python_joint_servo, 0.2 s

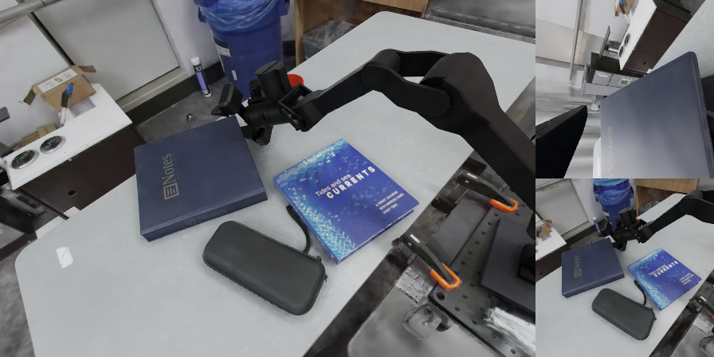R joints -4 148 102 26 -23 67, 673 20 89, 89 32 -31, -19 -35 -92, 84. Camera 228 323 516, 45 -40 -80, -79 -60 -14
arm.servo_j([-0.070, 2.578, 1.774, 0.459, -0.394, 1.162])
arm.gripper.move(0.084)

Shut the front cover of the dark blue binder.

arm.servo_j([-0.067, 2.603, 1.835, 0.359, -0.373, 1.170])
